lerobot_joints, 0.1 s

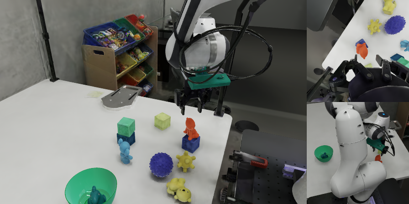R joints 10 22 -38 -141 35 155 -5, 397 -260 171, 2 1 -100, 79 61 2, 66. Camera 242 506 644, 33 -81 -49, -93 -38 0
{"j1.pos": 9.6, "j2.pos": 22.4, "j3.pos": -38.2, "j4.pos": -140.8, "j5.pos": 35.2, "j6.pos": 155.1, "j7.pos": -5.1, "grip.pos": 76}

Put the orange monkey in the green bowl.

{"j1.pos": 10.1, "j2.pos": 23.6, "j3.pos": -38.8, "j4.pos": -139.9, "j5.pos": 34.3, "j6.pos": 154.4, "j7.pos": -4.0, "grip.pos": 75}
